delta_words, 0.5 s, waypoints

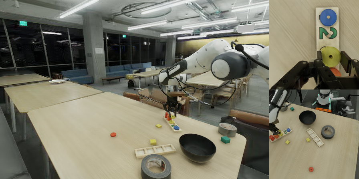R 271 440 869, 2 96 -28, -100 0 -10, 36. Camera 508, 0 26 96, 100 1 0

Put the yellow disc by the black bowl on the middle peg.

R left 4 down 6 near 1 tipnear 2 ccw 1 close 15
